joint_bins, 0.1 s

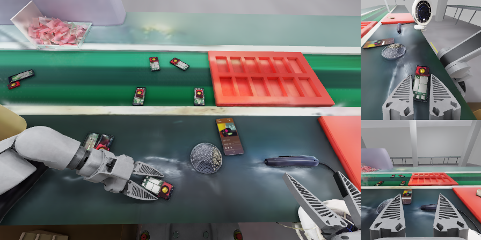R joints -129 3 8 -163 6 -17 6, 332 -254 191, 92 2 -38, 1 -100 -1, 119. L joints 32 70 44 -99 -21 -7 -69, 336 147 20, -18 -69 -70, -97 24 1, 60. Camera 273 76 569, 50 -2 -86, -1 -100 2

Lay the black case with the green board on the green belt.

128 128 128 128 128 128 128 253 128 128 128 128 128 128 128 129
